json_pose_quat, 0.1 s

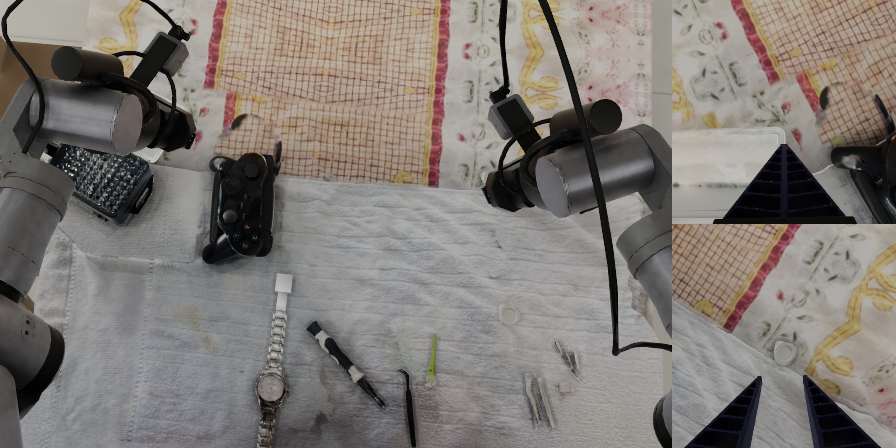R 545 -203 59, 33 22 -92, 56 -83 0, 43. L 589 258 55, 44 -18 -88, -40 -92 -1, 2. Camera 147 -8 1104, 29 3 -96, 10 -100 0
{"right": {"position": [0.545, -0.203, 0.059], "rotation": [0.059, -0.936, -0.288, -0.194], "gripper": 0.043}, "left": {"position": [0.589, 0.258, 0.055], "rotation": [0.046, 0.949, -0.198, 0.239], "gripper": 0.002}}

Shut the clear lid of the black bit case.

{"right": {"rotation": [0.059, -0.936, -0.287, -0.194], "gripper": 0.044}, "left": {"position": [0.588, 0.258, 0.049], "rotation": [0.044, 0.952, -0.199, 0.231], "gripper": 0.000}}
